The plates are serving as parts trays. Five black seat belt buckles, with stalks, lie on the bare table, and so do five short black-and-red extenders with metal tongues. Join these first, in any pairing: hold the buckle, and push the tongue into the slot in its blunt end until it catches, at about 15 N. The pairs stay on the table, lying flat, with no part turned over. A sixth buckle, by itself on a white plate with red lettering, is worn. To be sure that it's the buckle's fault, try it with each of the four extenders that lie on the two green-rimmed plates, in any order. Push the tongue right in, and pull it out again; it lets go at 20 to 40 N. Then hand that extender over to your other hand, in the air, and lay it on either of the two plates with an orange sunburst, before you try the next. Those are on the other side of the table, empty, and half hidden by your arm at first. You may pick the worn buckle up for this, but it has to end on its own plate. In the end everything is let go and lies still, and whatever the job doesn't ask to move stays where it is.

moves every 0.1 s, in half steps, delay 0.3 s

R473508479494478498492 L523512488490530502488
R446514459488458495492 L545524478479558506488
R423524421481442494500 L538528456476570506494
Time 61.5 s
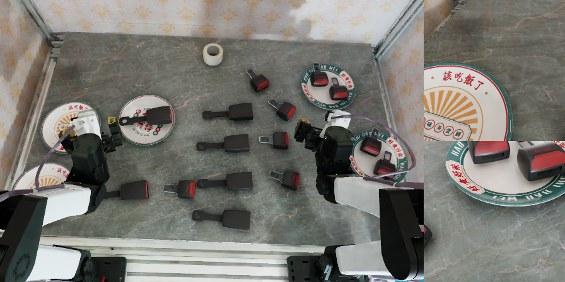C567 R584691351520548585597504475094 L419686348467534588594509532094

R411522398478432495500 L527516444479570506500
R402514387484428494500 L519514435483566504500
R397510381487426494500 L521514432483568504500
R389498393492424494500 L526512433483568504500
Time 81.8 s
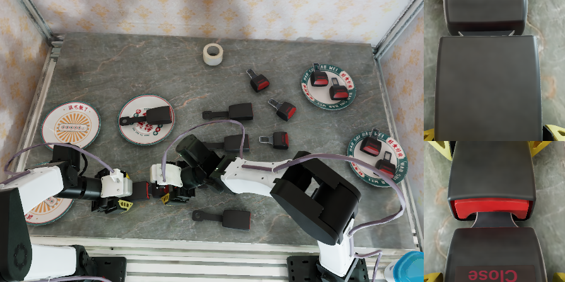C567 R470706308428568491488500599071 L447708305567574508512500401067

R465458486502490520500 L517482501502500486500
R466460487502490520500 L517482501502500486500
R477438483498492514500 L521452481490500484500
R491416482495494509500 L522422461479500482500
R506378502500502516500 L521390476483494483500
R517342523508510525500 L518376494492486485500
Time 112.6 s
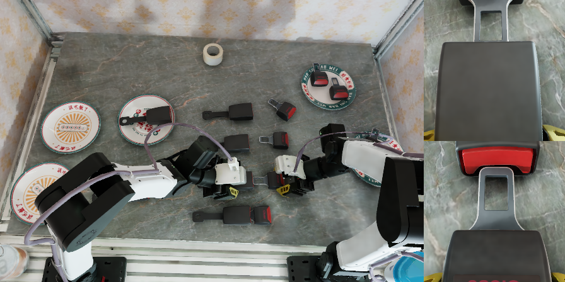C567 R550705313432573495496502600053 L522707313575566504504501400049

hold
hold
hold
hold
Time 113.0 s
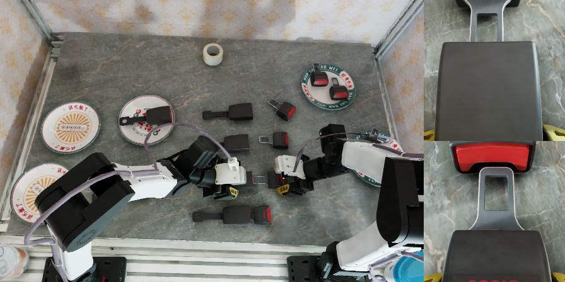C567 R550705314432573497497501600053 L522707313575566504504501400049

R495496503
R489496509500502500490
R483498501500500500490
R480498496500496500490
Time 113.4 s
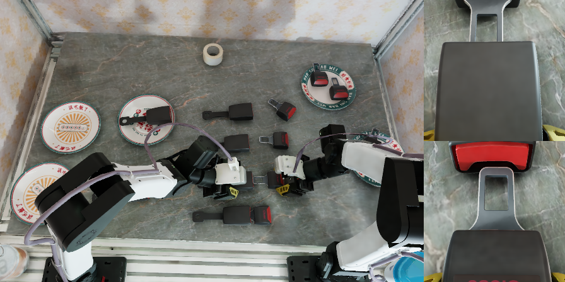C567 R550705314432573497497501600053 L522707313575566504504501400049

R464490493501496508490 L516480500504504493490
R446484493500496516490 L534460500509508484490
R439474495500496521490 L548440499514512475490
R434466494498496530490 L562422498517516467490
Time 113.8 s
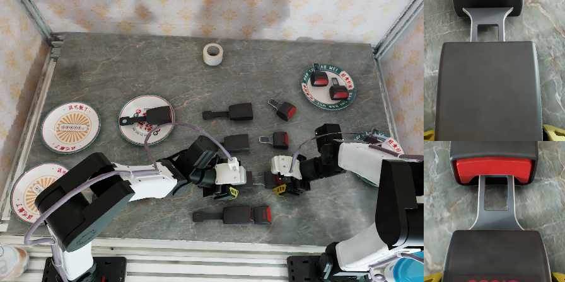C567 R547705313432573496495501600053 L522707313575566504504501400049

R430456493499494538490 L574406497521520460490
R427450490498492543490 L585390496525522455490
R439448495499494541490 L588378501527522450490
R500500500500500500490 L500500500500500500490
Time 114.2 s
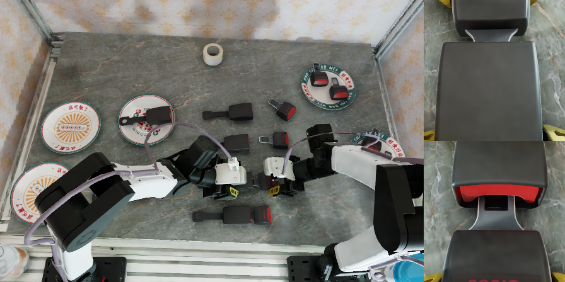C567 R543705312432573495494501600053 L522707312575566502503500400049

R500500500 L500500500500500500490
L503498500
R496498499 L506494500
R504500501 L501500498500500500490
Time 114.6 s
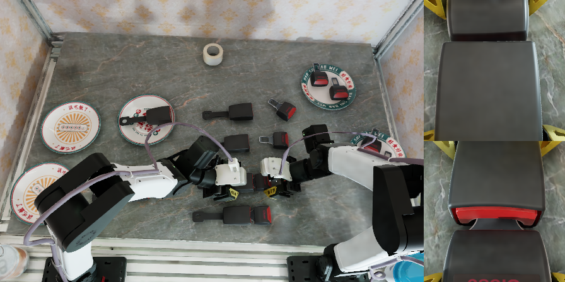C567 R541705312431572494494502600053 L522707312575566501502500400049

R513502500500500497490 L497504500
R516504500 L493508499499498504490
R514506499500500494490 L488512498498498506490
R514504499 L488514498498498506490
R511504499 L488512498498498506490
R510504498 L488512498498498506490
R510504498 L488512498498498506490
R510502498 L488512498498498506490
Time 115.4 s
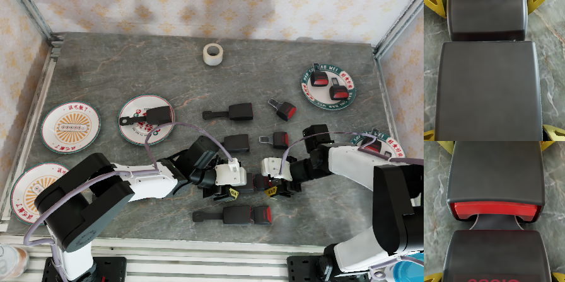C567 R542705312432573495494502600053 L522707312575566501502500400049

R510504498 L488512498498498506490
R510502498 L488512498498498506490
R510502498 L490512497498498506490
R507502498 L491512495498498506490
R507502498 L491512495
R507502498 L491512495
R507502498 L490512497
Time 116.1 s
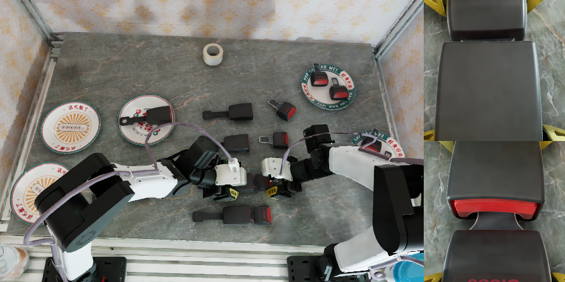C567 R542705312432573495494501600053 L522707312575566501502500400049

R506502500 L491512495
R504502501 L491512498
R504502501 L490512499
R504502501 L490510499
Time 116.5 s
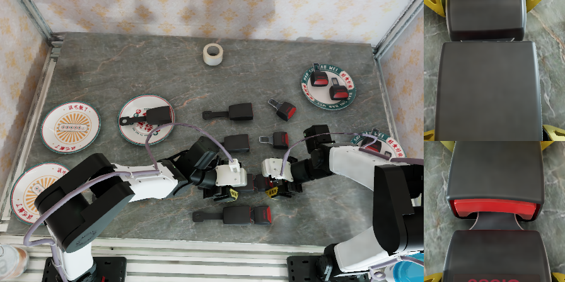C567 R542705312432573494493501600053 L522707312575566501502500400049

R504502501 L490510499
R504502501 L490510499
R504502501 L490510499
R504502501 L490512499
R504502501 L490512499
R494496500500500503490 L506490500501502496490
R484488497501498508490 L521470500506506490490
R486488498501498508522 L521470500506506490516
R486488498501498508522 L520470501506504490516
R486488498501498508519 L519470506506504490514
R482488503502496510500 L524466512509502487500
R480486504504496511500 L525466514510502485500
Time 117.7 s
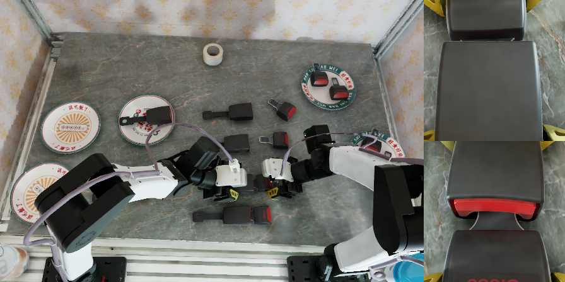C567 R543706311432574494493502600064 L522707311574567500501499400056

R480486504504496511500 L525466514510502485500
R486460480497492510500 L517444504506504490500
R493434452488486508500 L507426495502508494500
R517414462496482505500 L497394492506514490500
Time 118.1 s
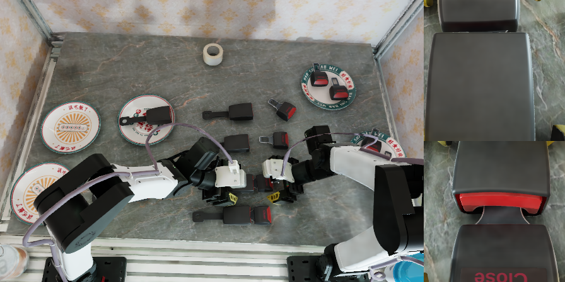C567 R543706311433574493493504600073 L521708310574568499501498400063

R538410477505480504500 L493366496514518480500
R579436509502496504500 L464386517515516479520
R610462528495512503500 L435420536510510482520
R613484565489524504500 L434454580506500487510
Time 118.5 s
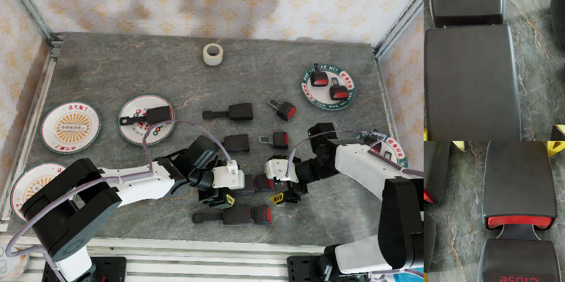C567 R543696308432572490487502599073 L518703308571571497500496400063

R601500591485528505500 L448474608502496491500
R566508614489520504500 L496472625505498488500
R537510626494514500500 L538466640510502485500
R506514610497508500500 L558472623514504483500
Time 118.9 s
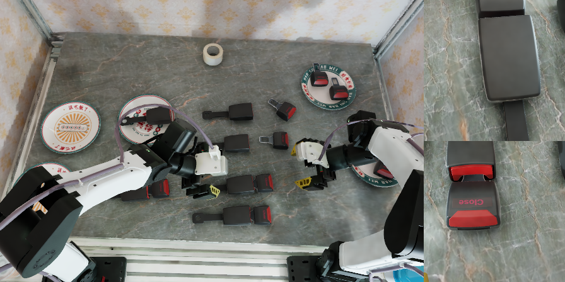C567 R561688319430571501499498600073 L506694316572570500503498400082

R488518595496506502500 L564476604516506482500
R471530549490500502500 L549496560509508484500
R468538522489500504500 L537514531503508487500
R478534505489502504500 L525512514502508488500
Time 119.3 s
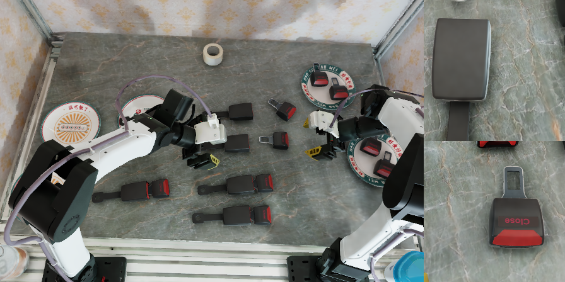C567 R569688340431572507505495600073 L508692336571570505508499400082

R486528504492502503500 L524498512506508487500
R492528503492502503500 L524486515507508485500
R493528502492502503500 L524482515509508484500
R493528502492502503500 L524482515509508484500
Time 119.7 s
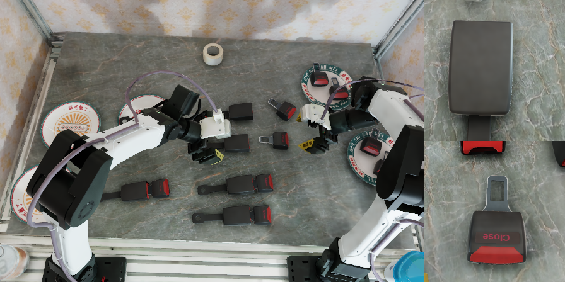C567 R565689344431572505503496600073 L510696340571571504508498400082

R492526503492502503500 L525482514509508484500
R492520503495502503500 L524482515510508485500
R493510502 L521482518510506488500
R496502502 L517482517509504489500
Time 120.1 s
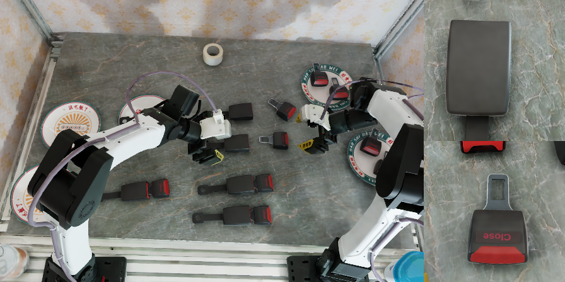C567 R565691343430572504504498600073 L510697339571570503507497400082

L510486513508502494500
L503494508
R500502497 L499500504
R501502496
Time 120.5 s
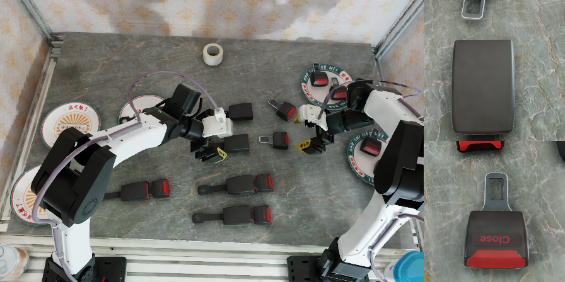C567 R564693344430571503504500600073 L513695340575566503504499400082

R500502494
R501502496
R501502496
hold
hold
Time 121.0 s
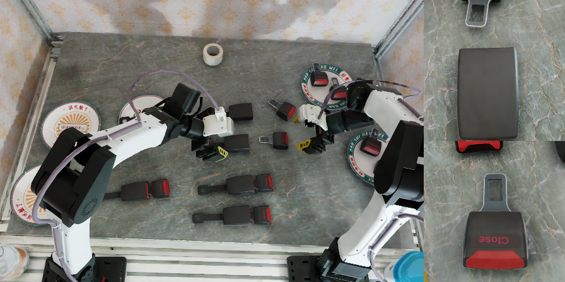C567 R564693344430571503505500600073 L514694341576565503503502400082

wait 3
R500506506501502498500 L499506504499496502500
R498512512503502497500 L503510508499494502500
R495516512 L505518507497494503500
R491520508 L506522505497496503500
R491520516503504497500 L511514512502494501500
R495518527507506498500 L513504519506492500500
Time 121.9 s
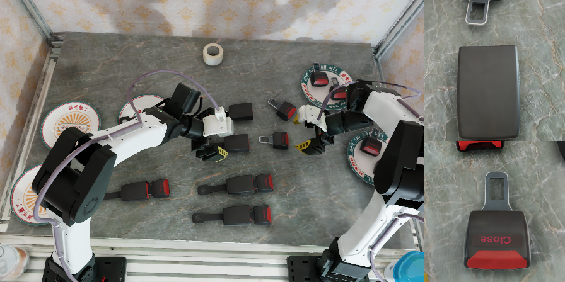C567 R564693344430571504505499600073 L514695341576565503503501400082

R486530525507504498500 L524516515504492498500
R477542515504502498500 L531530510503492500500
R469550502498500499500 L531544503500494500500
R469546500497500500500 L535548493499498502500
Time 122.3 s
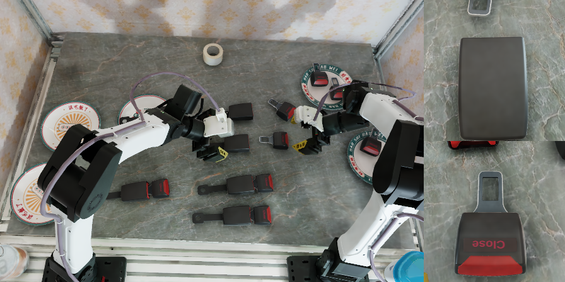C567 R563696346430571506506498600073 L514698343575566504504501400082

R477534502498500499500 L530536489499500502500
R483526501498500499500 L525524490499500502500
R490516505 L520510496
R495510506 L515500497
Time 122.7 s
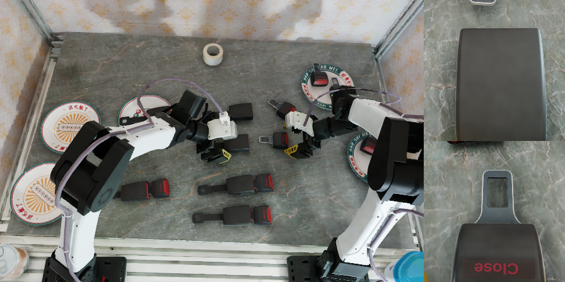C567 R558703344430571503505500600073 L517706343575566504505500400082

R498506506 L513500498
R499504504 L511500496
R499504504 L511500496
R499504502 L512500495
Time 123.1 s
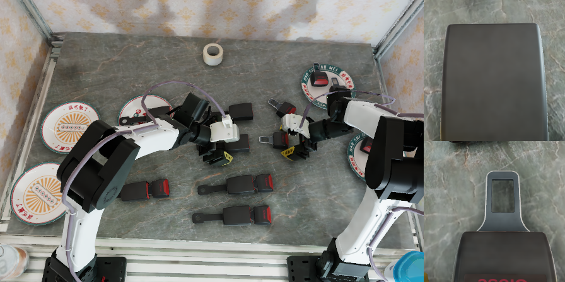C567 R557705344430572503504500600073 L518708343575566503504500400082

L511500496
L507500498
hold
hold
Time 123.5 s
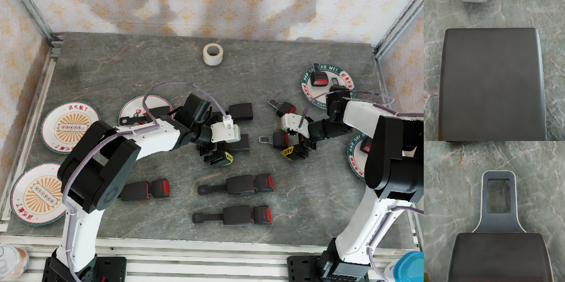C567 R557705344430572503505500600073 L519708342575566503504500400082

hold
hold
hold
R503500500500500500460 L498500499500500500460
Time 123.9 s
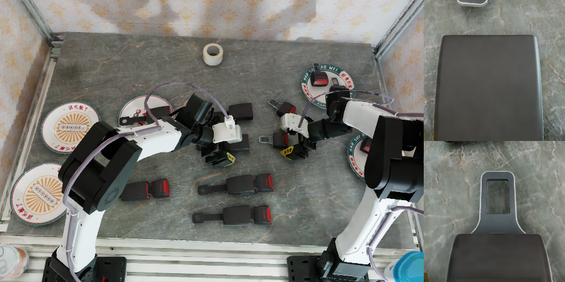C567 R557705344430572503505500600073 L520708342574567504505500400082

R503500500500500500460 L498500499500500500460
R503500500500500500460 L498502499500500500460
R501500498500500500460 L498502499500500500460
R501500498500500500460 L498502499500500500460
R501500498500500500460 L498502499500500500460
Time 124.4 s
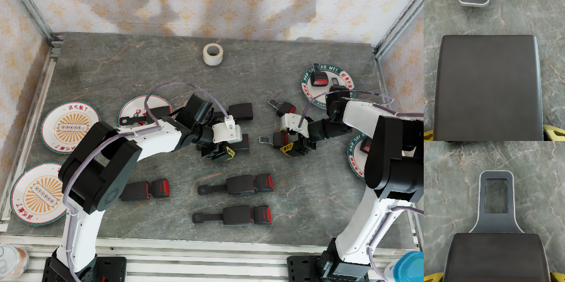C567 R557705344430572503505500600053 L520708342574567504505500400049

R495482496500492500490
R491464492501484498490
R479464503506480500490
R469466518511478499490
R474488506506484500490
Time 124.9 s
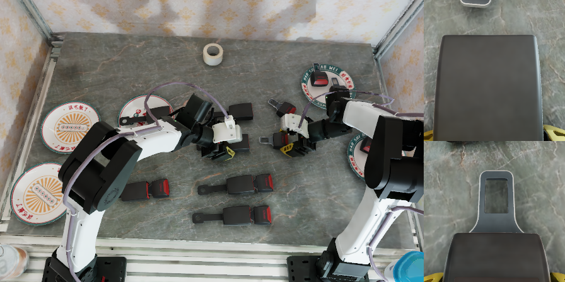C567 R556705344430572502504501600053 L520708342574567504506500400048

R482510487494490500490
R493512484492494501490
R498506487493496499490
R499498489
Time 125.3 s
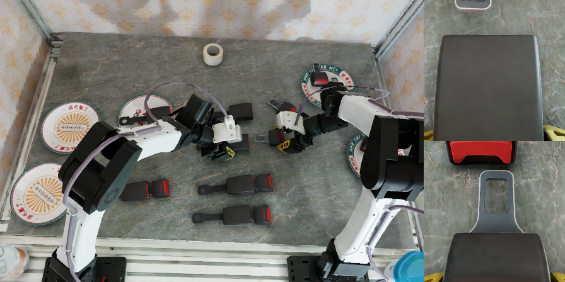C567 R553702345430572499496497600053 L520708342574567504506500400048

R499496492
R499496492
R499496492
R498496493
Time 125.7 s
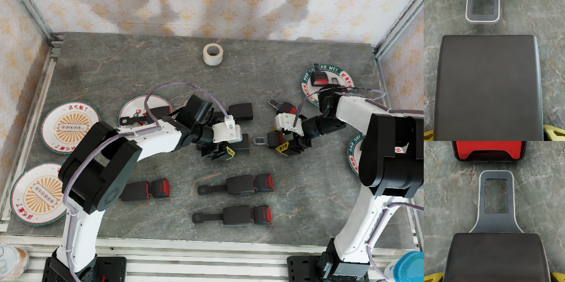C567 R552704344430572497495499600053 L520708342574567505506501400048

R498496496
R499496502
R499496504
R499496504
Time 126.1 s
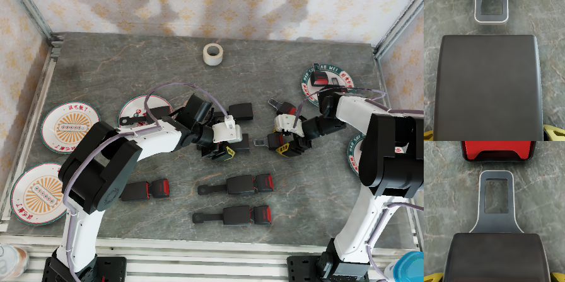C567 R552704343430572495494501600053 L520708343575566505506501400048

R500496506
R499496507
R500496506
R500496506
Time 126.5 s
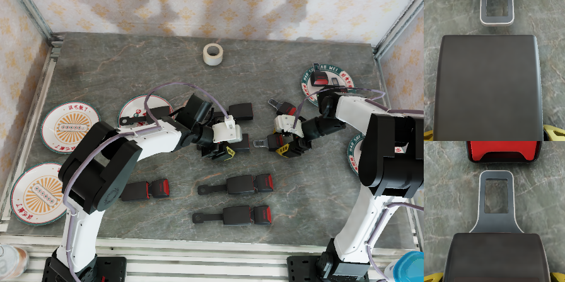C567 R552704342431572494494502600053 L520708343575566505506501400048

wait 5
R493500505503502500490
R488500511503504500490
R482502509
R482504509
R486506504
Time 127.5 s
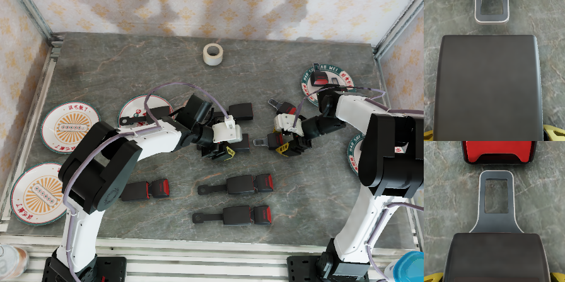C567 R552704343431572495493501600053 L520708343575566505506501400048

R488508498503502500490
R493506496
R497504497
R498504499
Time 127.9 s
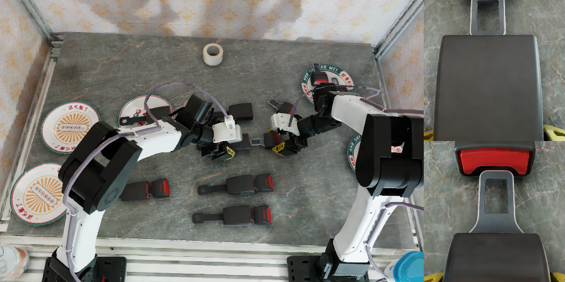C567 R549704344431572495493501600053 L520708343575566505506501400048

R500504497
R500504497
R500504497
hold
R500498503
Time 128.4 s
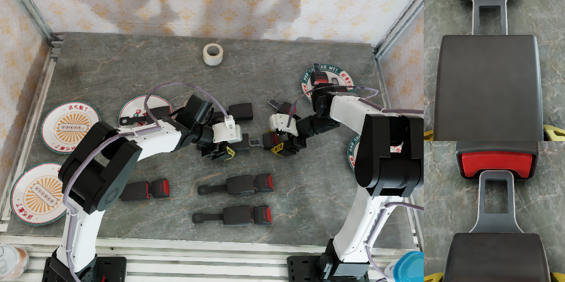C567 R549704343431572494493501600053 L520708343575566505506501400048

R500496503
R500496503
R500496503
R500496503
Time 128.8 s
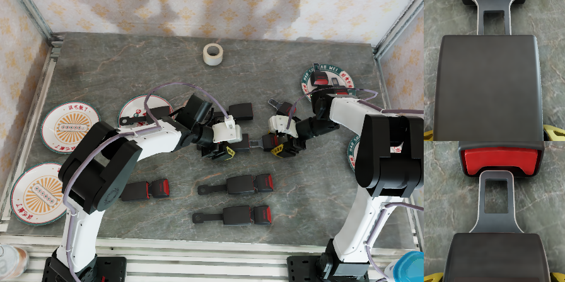C567 R548705343431572495493501600053 L520708342575566505506501400048

R500496503
R500496503
hold
hold
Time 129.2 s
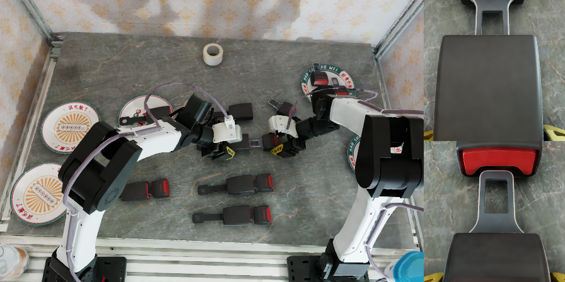C567 R548705343431572496494501600053 L520708342575566505506501400048

R496496505500502500490
R494496508501504498490
R486496504
R480498496500498500490
R457492489499496507490 L518482497504504493490
R434486485497494516490 L536466494507510485490
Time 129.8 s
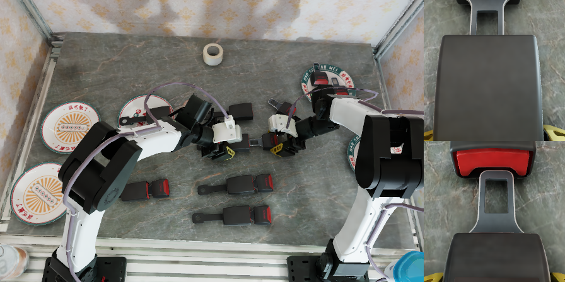C567 R548705344431572497495500600053 L520708342575566505506501400048

R422476484496492523490 L552450489511516481490
R419466487498492530490 L567432486515520473490
R414458484497490537490 L580418484520524467490
R411452482498488540490 L589406482522526461490
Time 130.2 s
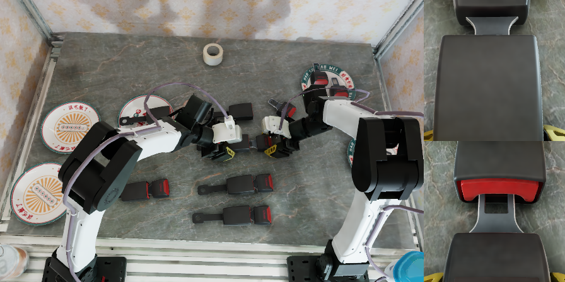C567 R543705342432573495493501600053 L520708342575566504505500400048

R414448484498490543490 L597394485525528458490
R406442481498488546490 L605384482529530454490
R402440479500486550490 L610378478530532452490
R398436478500484552490 L616370475531534448490
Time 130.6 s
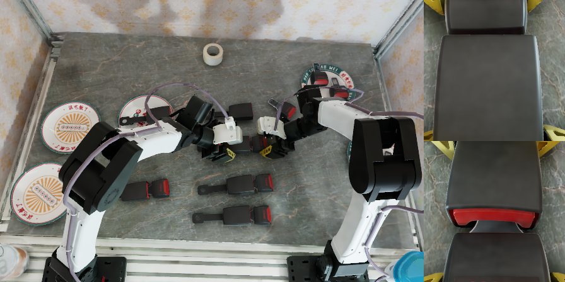C567 R540705341431572494493502600053 L520708341575566502504499400048

R430456490501488535490 L580410489523522464490
R462476502504494520490 L544450504514510480490
R488490508503498508490 L518476510508502494490
R512502513505502497490 L491502513502494504490
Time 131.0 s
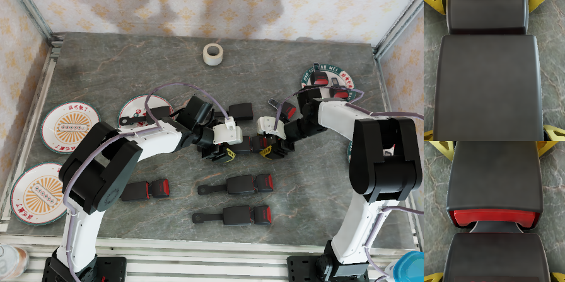C567 R540705341431572494494502600053 L520708341575566502504499400048

R517504514505502494490 L486508514500494506490
R523506517506504492490 L480514514498492509490
R518504513505502494490 L485512511499492507490
R517504511505502494490 L485512511499492507490
R517504511505502494490 L485512511499492507490
R517504511505502494490 L485512511499494507490
R517504511505502494490 L485512511499492507490
R517504511504502495490 L487512510499494507490
R517504511504502495490 L487512510499494507490
R515504513504502495490 L487510510499494507490
R514504512504502495490 L488510508499494507490
R511504512 L488510508499494507490
R509504511 L488510508500494506490
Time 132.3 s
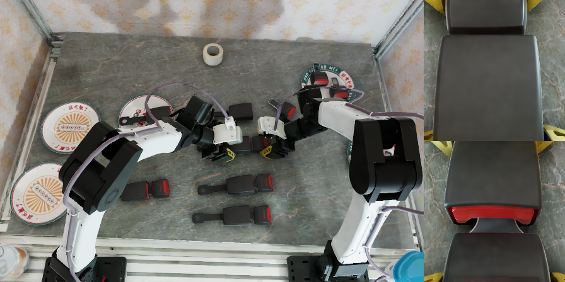C567 R541705341431573495494502600053 L520708341575566502504499400048

R508504509 L488510508500494506490
R508502509 L488510508499494507490
R508502509 L488510508499494507490
R508502506 L489510507499494507490
R508502506 L488510508499494507490
R508502506 L488510508500494506490
R508502506 L489510507500494506490
R508502506 L488510508499494507490
R508502506 L489510507499496507490
R507502504 L489510504498496506490
R507502504 L489510504498496506490
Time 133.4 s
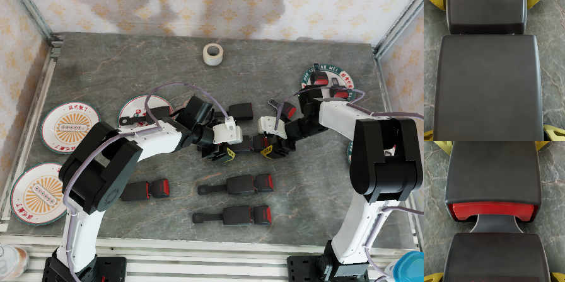C567 R541705342431573495494501600053 L520708341575566503504500400048

R507502504 L489510504498496506490
R507502504 L489510504498496506490
R494498500500500503490 L503494500500500500490
R484492497501498508490 L515478497502504494490
R484492497499498507534 L515478497502504494534
R485494495499498507534 L514478499502504494534
R487492494499498507528 L516478500504504493528
R473488485494496510500 L517478501504502493500
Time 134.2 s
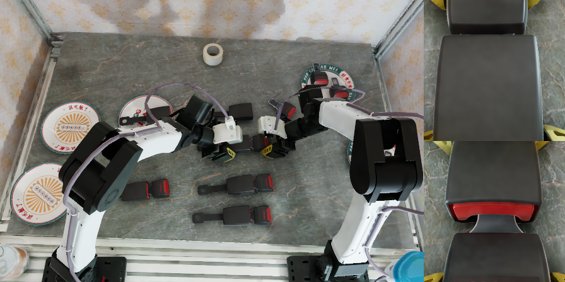C567 R541705342432573496494500600055 L520708341575566504505500400051

R467488480492494512500 L516478503505502494500
R466486479494492513500 L516478503505502494500
R467486480494494513500 L516478503505502494500
R471462473487498512500 L509454492501504496500
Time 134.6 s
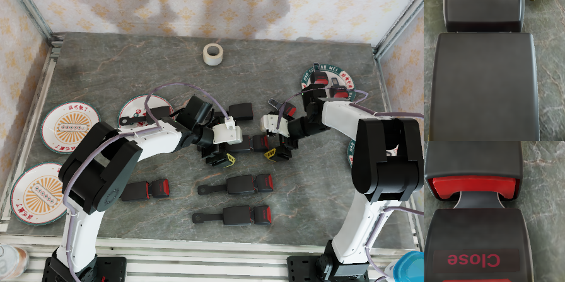C567 R544706344434575500497497600085 L520708341575566503505499400080

R480440465480500512500 L501432480498508499500
R509412487491516508500 L483394480503512497500
R534394513505530507500 L473358485511516491500
R573418510506552505483 L454378532512510489500
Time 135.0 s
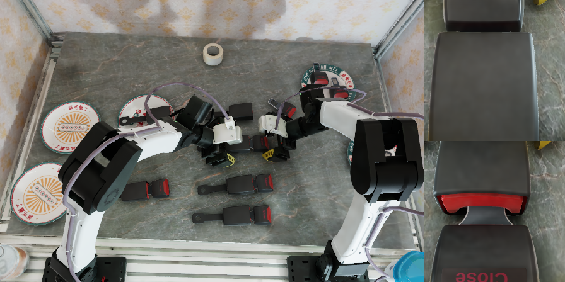C567 R542704343432573497495499600085 L520708340574567502505498400080

R609456496496570505483 L438414573506502492500
R622494514486580507491 L470446616505500491500
R618506553489582507500 L509466634506502490500
R597504596496572505500 L554482625512510486500
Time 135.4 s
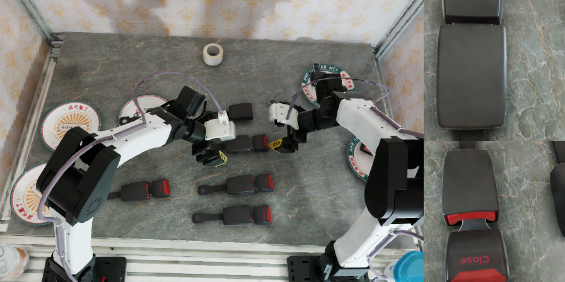C567 R548689344432572512509493599074 L511697340570571500506494400080

R584504611499564502500 L572486603517514483500
R559510613502548501500 L561500555512516486500
R548516617506538500500 L551512520508516488500
R526540577497524500500 L538508496503516490500
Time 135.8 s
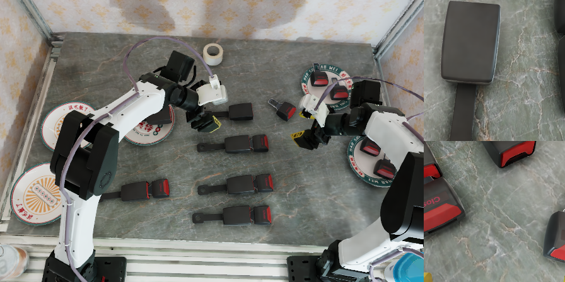C567 R565686350438571533546498589069 L509693364570571508514497401080

R510556540492514501500 L535498493505516488500
R504550520492510501500 L537484497509516487500
R505538515494508498500 L537476500512516486500
R505528515497506497500 L538474501513516485500
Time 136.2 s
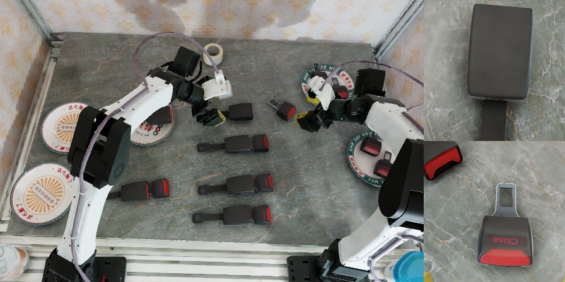C567 R570687363443570543559498581069 L511698369570571507514496401080

R505528512 L538476501513516485500
R505528512 L535480499510514485500
R505528512 L526486501508510488500
R505524510 L515490505506506492500
